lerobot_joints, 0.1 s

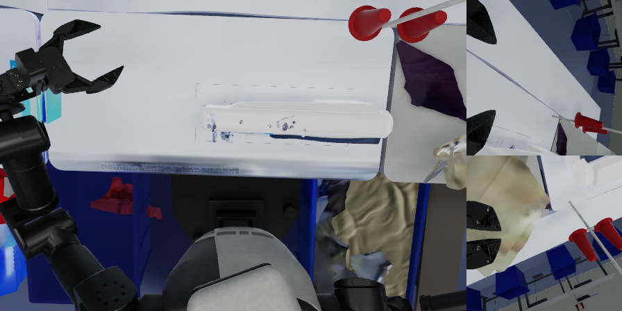R joints 29 -26 -81 -102 1 -28 86, 231 -630 345, 83 8 -55, 54 -39 75, 9. L joints -21 43 6 -106 8 47 -79, 518 271 318, 40 -75 -53, -88 -47 0, 91. Camera 446 9 1176, -20 0 -98, 0 -100 0
{"right_j1.pos": 28.7, "right_j2.pos": -26.3, "right_j3.pos": -80.9, "right_j4.pos": -102.2, "right_j5.pos": 0.6, "right_j6.pos": -28.3, "right_j7.pos": 85.6, "right_grip.pos": 10, "left_j1.pos": -21.1, "left_j2.pos": 43.1, "left_j3.pos": 6.2, "left_j4.pos": -106.4, "left_j5.pos": 8.2, "left_j6.pos": 47.1, "left_j7.pos": -78.5, "left_grip.pos": 98}

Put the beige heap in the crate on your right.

{"right_j1.pos": 33.7, "right_j2.pos": -21.0, "right_j3.pos": -86.2, "right_j4.pos": -101.0, "right_j5.pos": -0.8, "right_j6.pos": -31.5, "right_j7.pos": 89.0, "right_grip.pos": 0, "left_j1.pos": -21.1, "left_j2.pos": 43.1, "left_j3.pos": 6.2, "left_j4.pos": -106.4, "left_j5.pos": 8.2, "left_j6.pos": 47.1, "left_j7.pos": -78.5, "left_grip.pos": 99}
